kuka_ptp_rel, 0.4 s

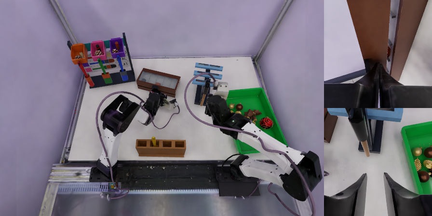R joints 38 60 43 -19 38 24, 292 -192 191, 87 -8 -49, -9 -100 0, 28. L joints -34 123 51 52 -15 86, 470 87 63, 90 -28 -33, -30 12 -95, 0. Camera -157 29 973, 48 2 -88, 0 -100 -3

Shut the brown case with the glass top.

R: GRIP(28.6)
L: PTP_REL {A1 0.04, A2 2.51, A3 0.22, A4 2.33, A5 0.03, A6 0.02}
